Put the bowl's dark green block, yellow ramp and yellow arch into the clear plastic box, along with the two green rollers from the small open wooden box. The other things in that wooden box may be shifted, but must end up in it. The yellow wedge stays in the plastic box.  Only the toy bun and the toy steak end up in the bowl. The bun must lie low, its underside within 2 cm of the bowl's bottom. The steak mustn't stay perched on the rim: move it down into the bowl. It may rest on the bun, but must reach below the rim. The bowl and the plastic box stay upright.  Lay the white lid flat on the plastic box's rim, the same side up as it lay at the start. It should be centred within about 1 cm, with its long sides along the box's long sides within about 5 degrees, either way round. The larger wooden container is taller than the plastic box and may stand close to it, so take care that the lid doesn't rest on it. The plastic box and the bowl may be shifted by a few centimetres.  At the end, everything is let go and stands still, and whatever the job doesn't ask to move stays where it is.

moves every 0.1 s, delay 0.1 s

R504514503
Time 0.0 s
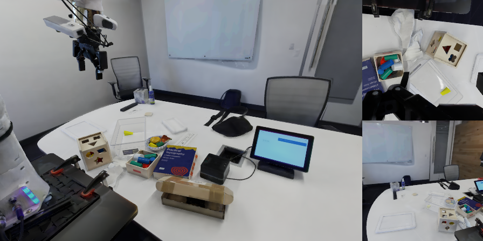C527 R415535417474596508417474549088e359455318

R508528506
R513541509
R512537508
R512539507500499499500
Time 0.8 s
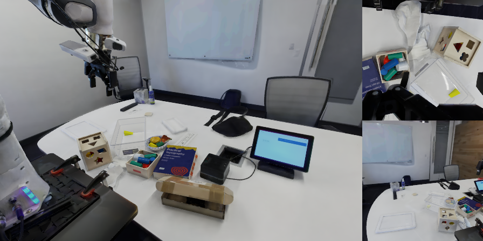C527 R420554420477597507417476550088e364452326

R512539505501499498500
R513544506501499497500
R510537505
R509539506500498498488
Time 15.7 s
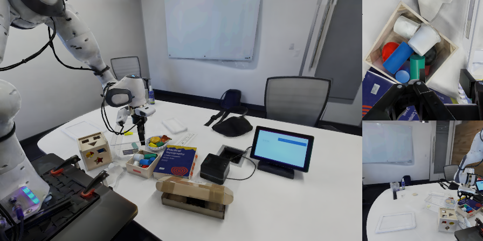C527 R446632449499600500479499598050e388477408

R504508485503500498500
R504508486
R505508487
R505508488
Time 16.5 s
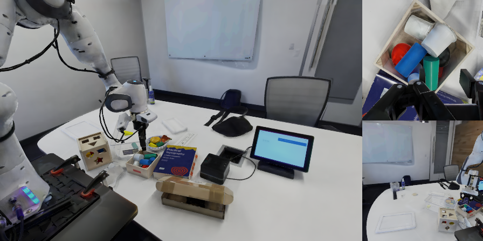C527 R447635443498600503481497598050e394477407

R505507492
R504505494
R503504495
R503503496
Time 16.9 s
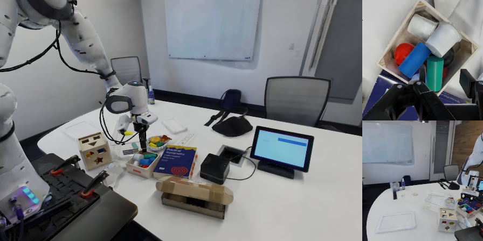C527 R448637442498600503481497598050e395478407

R503503496
R502503496
R501502496
R500501498
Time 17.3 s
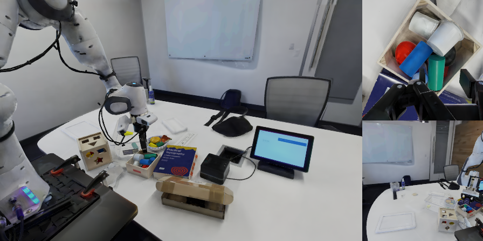C527 R449637442500600503480497598050e395478407

hold
hold
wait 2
R502502503494503506491
R504504505488504512491
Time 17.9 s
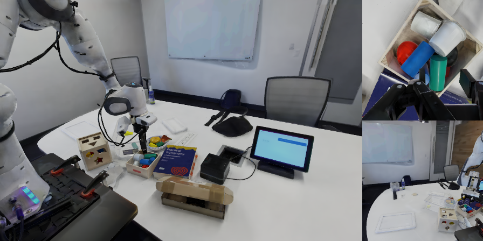C527 R448638441500600503480497598048e395479408

R507506508482506516494
R512507510479506516500
R514510510476506516500
R514513508474506516500
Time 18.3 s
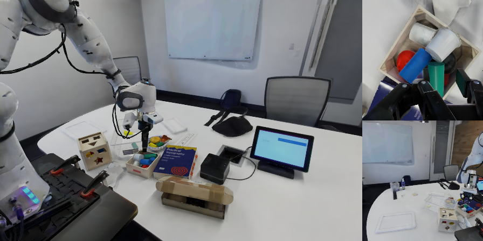C527 R448638443485599494483504599040e395481410

R514517505475505514500
R515520502477505512500
R512522497482503507500
R509521493487502503500
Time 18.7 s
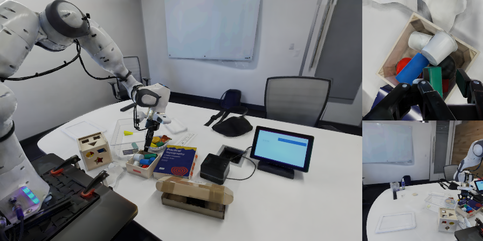C527 R448640446466592478486518597040e400493416

R504517492490501500500
R501510493492501499500
R499505495493501499500
R500503495494501499500
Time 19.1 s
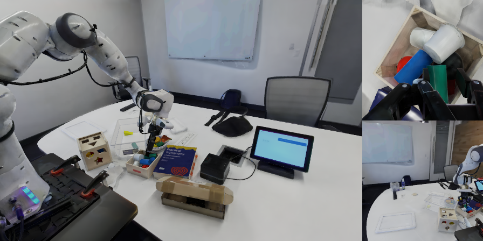C527 R449647444463589472485524596040e403502419

R500503495494501499500
R499504494495501499500
R499505494495501499500
R501504495495501498500
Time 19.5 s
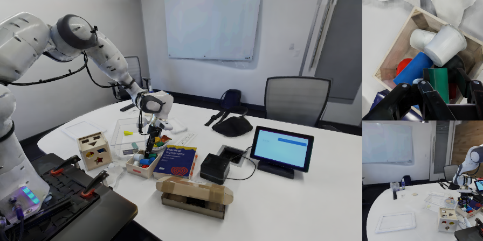C527 R448649444463588471485525596040e403503419

R502502495495501498500
R503500496496501498500
R504499497496501498500
R504499498496501498500
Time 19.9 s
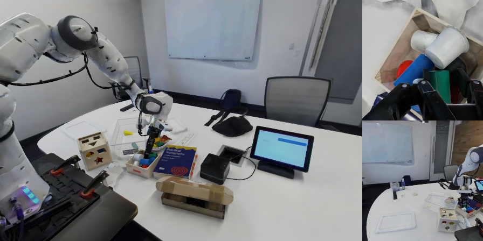C527 R447650443462588471485526595041e403504419

R504499498496501498500
R504499498496501498460
R503500498497500498460
R501500498498500499463
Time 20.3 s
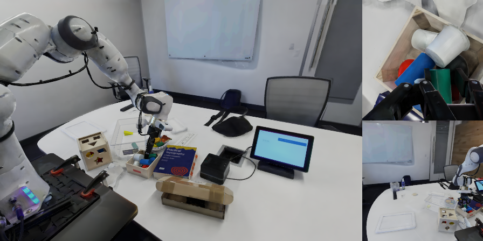C527 R448650443463588469486528595033e403504419

R500500499498500500472
R499500499499500500472
R499500499499500501472
hold
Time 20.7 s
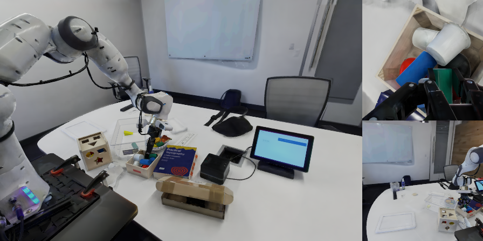C527 R449650442464588468487529595028e403504419

hold
hold
hold
hold
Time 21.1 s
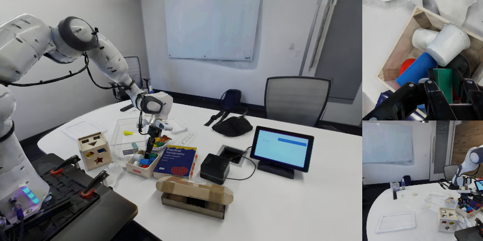C527 R448650442464587468486529595028e403504419

R499494498
R498487496
R499481497
R499474497
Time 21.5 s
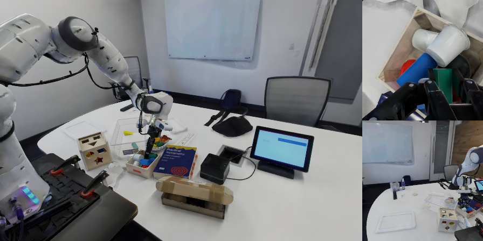C527 R448649442463587467486530594028e403504419

R493463499
R487453500
R477442511502501499490
R470434521504502498490
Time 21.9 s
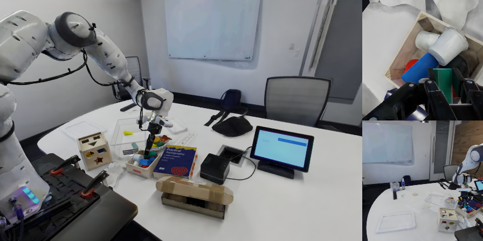C527 R448643443463587467486530594028e402500418

R466441529505502498490
R465451532505502498490
R467462531504502498490
R475475520502502499490
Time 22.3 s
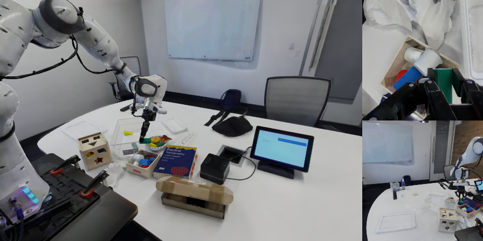C527 R441629454464589471488526596028e396490416

R476483522502502499490
R476488527503503500490
R473490535504503500490
R477490532504503500490
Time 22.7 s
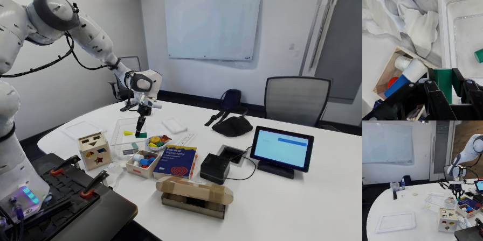C527 R435625461465590472490526596028e392488416

R476494535505503500490
R474499538505503500490
R472503543506504500490
R478505536505503500490
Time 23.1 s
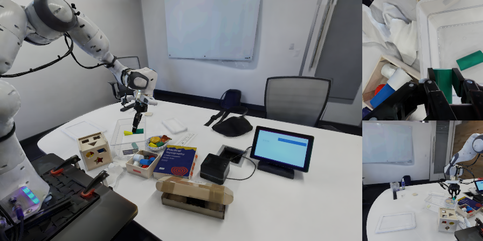C527 R429624470465590475491524597028e390489416

R480511538505503499490
R481516540505503499490
R479519545506504498490
R483516538505503498490
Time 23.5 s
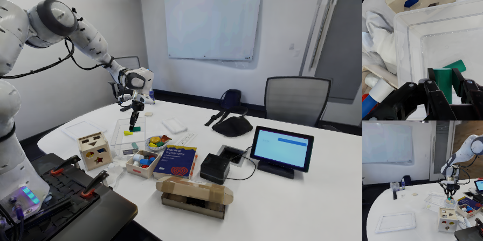C527 R422626479465591477493522597028e389492419

R482519538505503498490
R482521540506503499490
R480524544506504499490
R484521537506504499490
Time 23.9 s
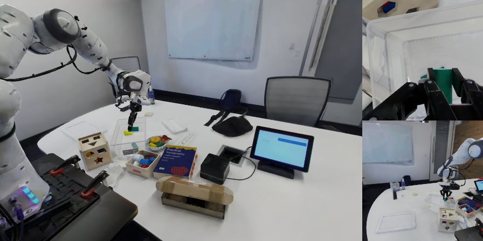C527 R417631488466592480495519598028e388497422

R484524537506504499490
R483527538506504499490
R481530541506504499490
R484524535505503499490
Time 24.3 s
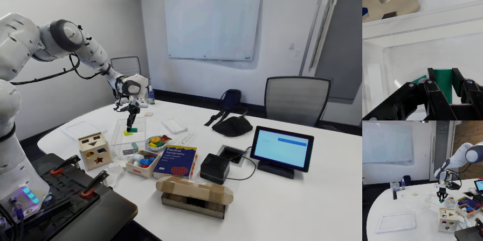C527 R412638497466592483497517599028e387505424

R484527532506503499490
R485527530506503499490
R485526529506503499490
R486524526505503499490
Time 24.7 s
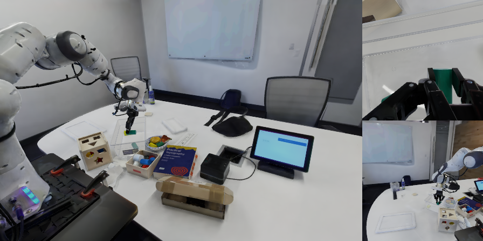C527 R408646503466593486498515599028e386512427

R489518522505503499490
R491515518505503499490
R492512515504502499490
R492510513504502499490
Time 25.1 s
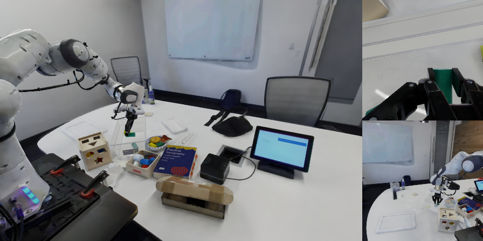C527 R405652506467593487499513599028e386518428

R492509513504502500490
R492509512504502500490
R492508511504502500490
R492508511504502499490
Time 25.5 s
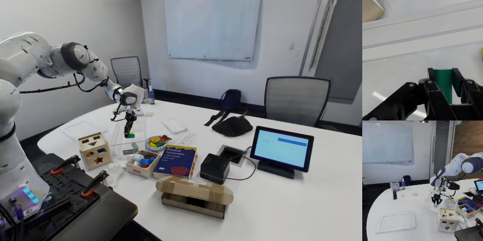C527 R403655507467593488499513599028e385520428

R493507511504502499490
R494504511504502499490
R495502511503502500490
R496500510503502500490
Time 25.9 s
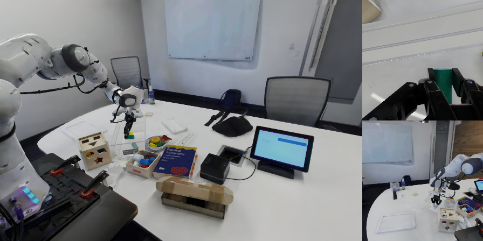C527 R402657507467594488499513599028e385522429

R497499510503502500490
R497499509503502500490
R497499509503502500490
R498499507503502500514
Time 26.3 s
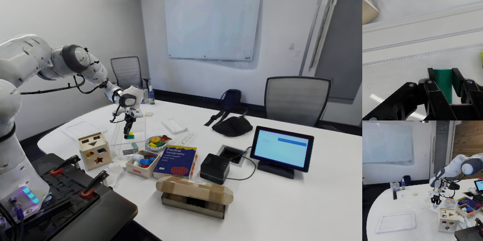C527 R402657508467594489500512599028e385522429

R498500505502501500512
R499501502501500500512
R500501500501500500505
hold
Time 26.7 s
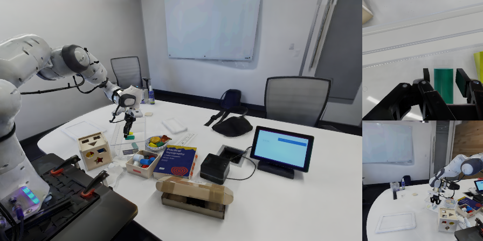C527 R401657510467594491502510599040e385522429

hold
hold
R500500498
hold
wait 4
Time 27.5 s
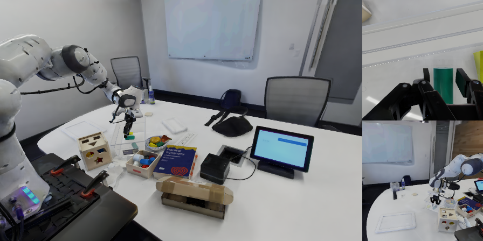C527 R402657510467594492502510600040e385523429

hold
R500498500
R499498500
R504489495500501499500
R508480490
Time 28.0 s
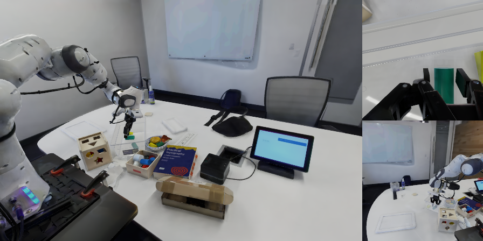C527 R402658510467594492501509600040e385522429

R515468489498505497500
R521459489497509496500
R527454489496512494500
R529453488495514493500
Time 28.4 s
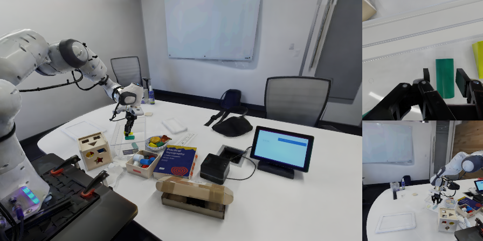C527 R406652509469595493506509599040e385517428

R535452484494517491500
R541452480493519490500
R544458479493518490540
R545465479494517490540
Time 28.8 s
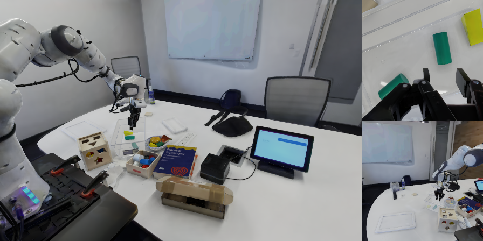C527 R418639507475597495522510597041e384507426

R544471480494516491540
R531480484494512493535
R532486485495512493525
R535489485495512492516
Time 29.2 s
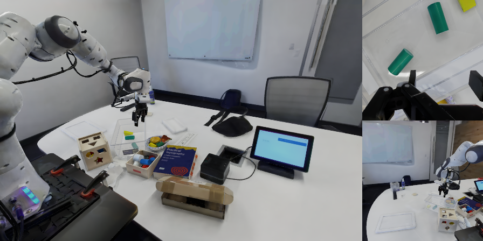C527 R429632503480598496535511593072e385502424

R543490484495514491506
R534491487496511493500
R536496488497511493500
R539500488497512492500
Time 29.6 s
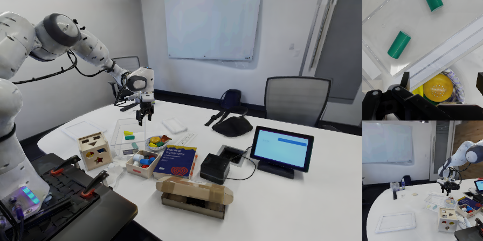C527 R439631500485599496546511588088e386501424

R545504486497514491500
R537504489497511493500
R538510489497511493500
R540515491497512492500
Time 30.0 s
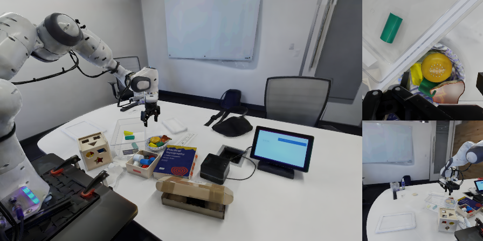C527 R449631496490599497556508582088e388502423

R542518492497513492500
R537516495498511493500
R532517498498508494500
R527516501499506495500
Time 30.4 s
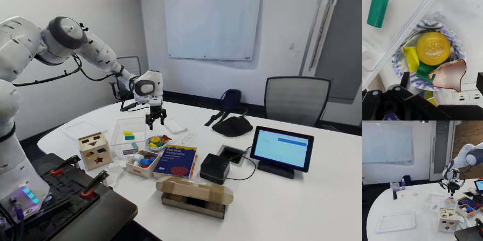C527 R459634491494600496565506576088e391505424

R523516503499505496500
R520515504499504497500
R518513505499504497500
R516511506500503498500
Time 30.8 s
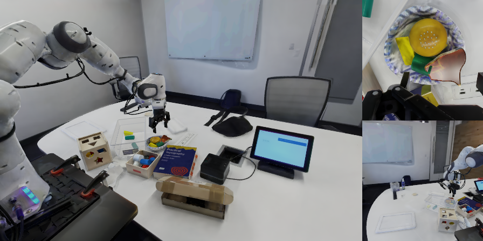C527 R465639489497600496568505573088e393508424

R514510507500503498500
R513509507500503498500
R513509507500503498500
R512509507500503498500
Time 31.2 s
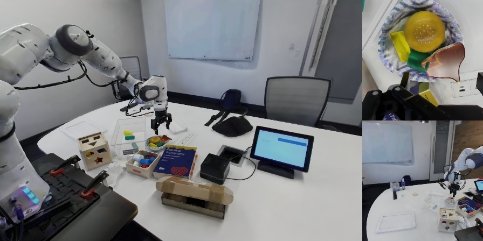C527 R468641488498600496569505572088e395511424

R510507508
R508505508
R506504509
R505503508
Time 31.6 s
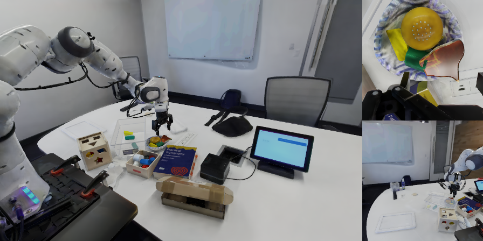C527 R469643488499600495570504571088e395512425

R505502508
R505502508
R505502507
R504502504
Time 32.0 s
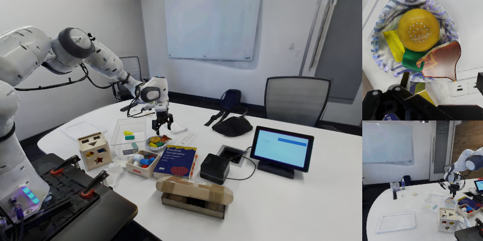C527 R470643490499600496571503571088e396513425

R502502501
hold
R499499498
R499498498
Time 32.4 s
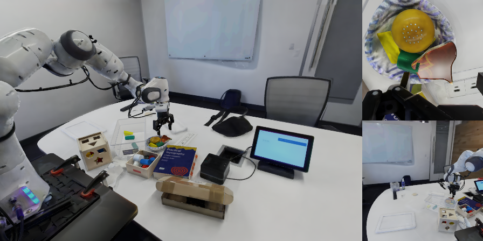C527 R471644491500600496571503570088e396515425

R499497498
R499498498
R499498498
R498499499
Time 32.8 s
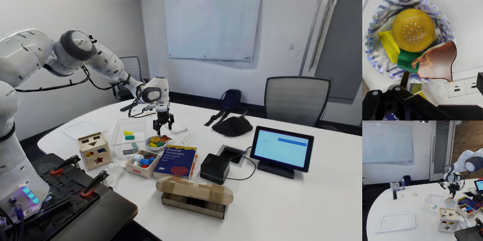C527 R471644491500600496571503570088e396515425

R498499499
R499499499
R499499499
R499507500
R499514501
R500515501500500501500
R500519502
R500520504
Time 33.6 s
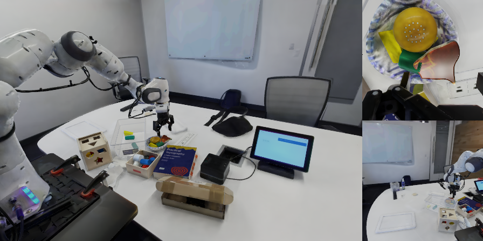C527 R470645490499600495571504570088e396516425

R501520505
R501517506
R501515505
R501514505
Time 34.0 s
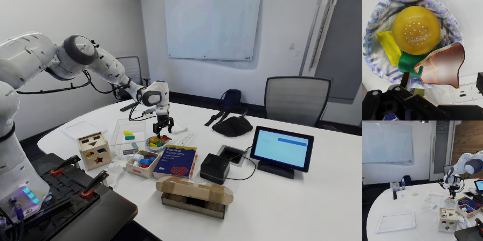C527 R470649489499600494571505570088e397519425

R501514505
R501515505
R501514505
R501511506
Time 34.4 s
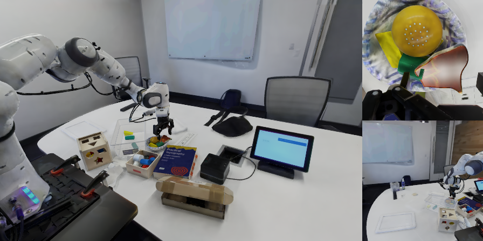C527 R470652489499600493571506570088e398521425

R502509506
R502507507
R502506507
R502506506
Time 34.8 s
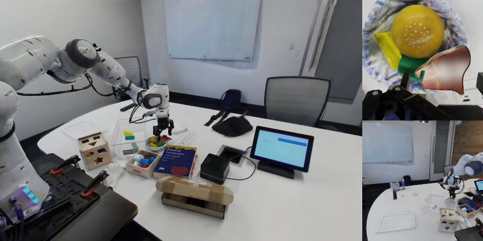C527 R470653489499600493571506570088e398522425

R502505505
R502504504502501500460
R501503502501501500460
R500501502500500500460
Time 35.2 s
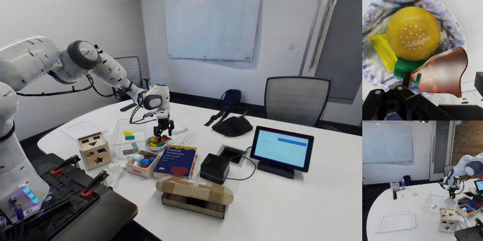C527 R470654490498600495571504570079e399523425

R499500501500500500460
R499500501500500500460
R499500499500500500460
R499500499500500500460
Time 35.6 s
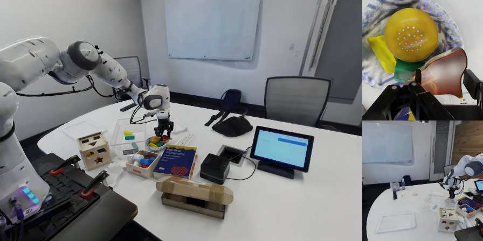C527 R470654491498600496571504570059e399523425

R499500499500500500460
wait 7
R498493496
R496487494
R496478488
R497468481
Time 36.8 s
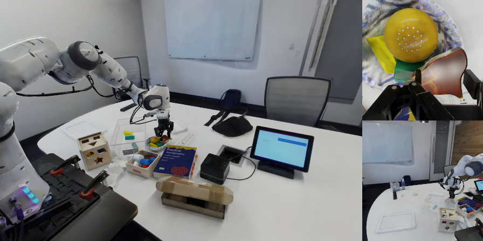C527 R470654490499600496572504570059e399523425

R506463472
R515461465498499502490
R521463460498498502490
R525472457498498503490
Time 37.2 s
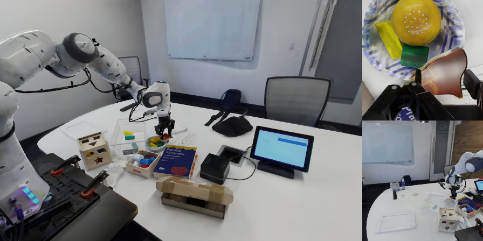C527 R474648485500600496572503569059e399516424

R526479456498498504490
R527484455498497504490
R520487465498497504490
R519490466498497504490
